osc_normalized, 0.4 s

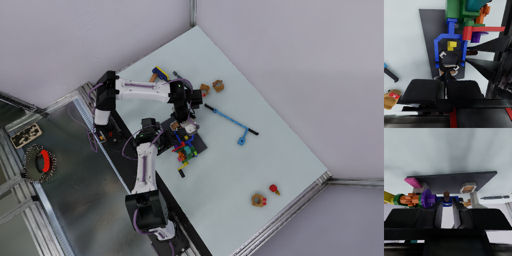R 248 29 73, 30 -4 -95, 12 99 0, 24. L 321 65 85, -19 -46 -87, -98 9 17, 0. Camera 217 -169 955, 15 21 -97, 81 -59 0

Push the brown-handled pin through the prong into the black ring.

[-0.006, 0.001, -0.003, -0.002, 0.012, 0.003, 0.42, 0.000, 0.000, 0.000, 0.000, 0.000, 0.000, 1.00]
